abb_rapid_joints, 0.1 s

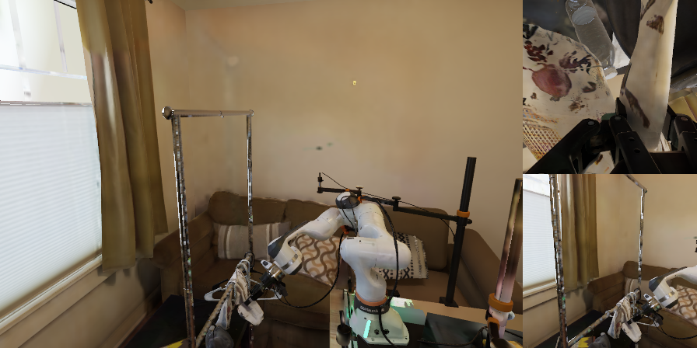R joints 89 -74 -119 -140 25 186 -96, 538 -59 297, 61 55 -56, -39 83 39, 34. Camera 180 1098 1189, 23 -95 -22, -97 -24 0
MoveAbsJ [88.8,-74.3,-118.7,-139.6,25.5,186.0,-96.2], vmax, fine, tool0;
g_MoveTo 34.3;

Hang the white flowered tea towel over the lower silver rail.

MoveAbsJ [88.6,-74.7,-119.0,-139.6,25.3,186.3,-96.8], vmax, fine, tool0;
g_MoveTo 0.0;
